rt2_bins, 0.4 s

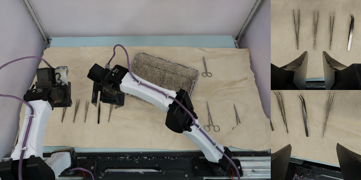R 252 166 101, 23 25 -94, 1 -97 -25, 82. L 245 330 139, 54 -1 -84, 1 -100 2, 25. Camera -174 27 934, 52 1 -86, 0 -100 -1

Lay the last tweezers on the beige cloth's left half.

0 128 128 127 127 128 128 0 128 128 128 128 128 128 174
